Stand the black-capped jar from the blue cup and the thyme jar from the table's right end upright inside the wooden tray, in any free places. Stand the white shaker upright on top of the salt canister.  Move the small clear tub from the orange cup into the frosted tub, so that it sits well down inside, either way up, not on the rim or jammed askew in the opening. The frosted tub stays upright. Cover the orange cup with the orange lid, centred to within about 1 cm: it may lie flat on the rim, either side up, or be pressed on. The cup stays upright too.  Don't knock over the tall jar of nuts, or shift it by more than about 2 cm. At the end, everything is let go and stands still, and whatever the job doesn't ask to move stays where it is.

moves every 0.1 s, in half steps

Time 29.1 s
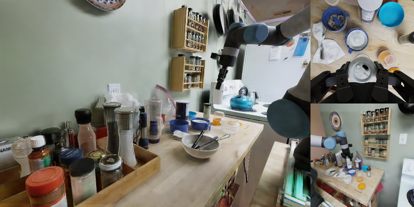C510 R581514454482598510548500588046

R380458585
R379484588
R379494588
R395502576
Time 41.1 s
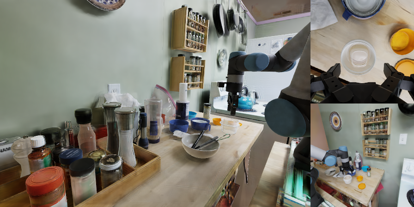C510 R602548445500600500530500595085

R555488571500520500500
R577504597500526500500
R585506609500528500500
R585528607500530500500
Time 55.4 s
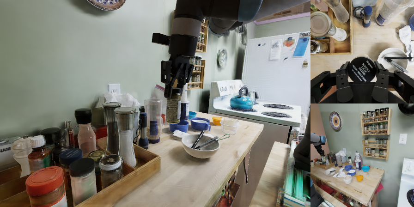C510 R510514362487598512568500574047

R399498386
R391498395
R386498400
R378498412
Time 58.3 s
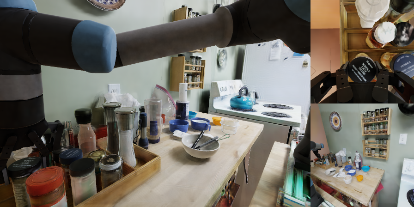C510 R434549318487598512567500574047

R500518500
R502510500
R502506500
R502504500
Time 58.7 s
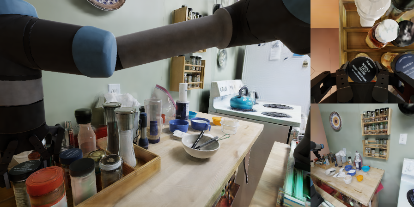C510 R434551318487598512567500574047

hold
R500502500500500500514
R500502500500500500513
R500502500500500500513
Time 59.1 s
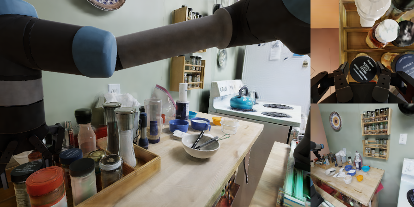C510 R434551318487598512567500574057

R500502500500500500506
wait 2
R500490500
R500476500
R502446500
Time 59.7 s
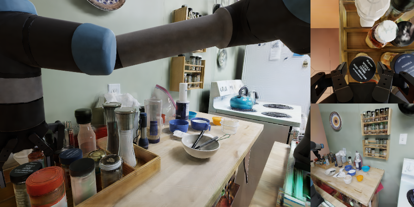C510 R435549318487598512567500574060

R502422498
R505408493
R508408490
R509426492
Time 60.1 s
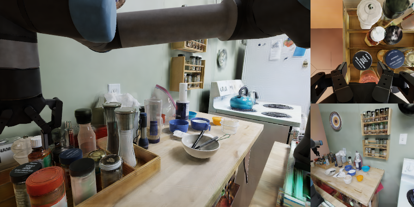C510 R436535317488599512567499574060

R505442495
R501468496
R502478498
R500488500
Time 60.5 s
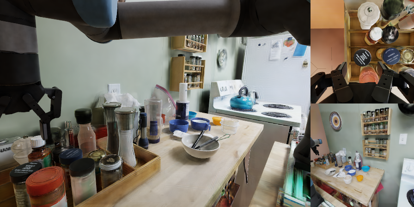C510 R436531317488599512567499574060

R500488500
R498488500
R500488500
R500492500
hold
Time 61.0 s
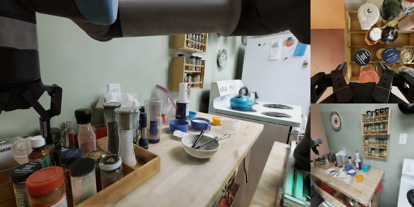C510 R436530317487598512567500574060

hold
hold
hold
hold
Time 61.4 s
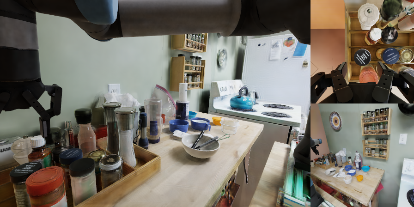C510 R436530317487598512567500574060

hold
hold
hold
hold
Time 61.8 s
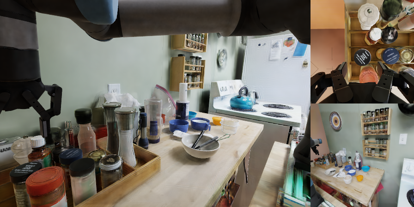C510 R436530317487598512567500574060

hold
hold
hold
hold
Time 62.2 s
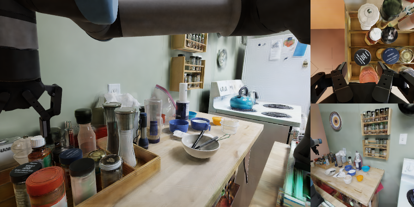C510 R436530317487598512567500574060

done
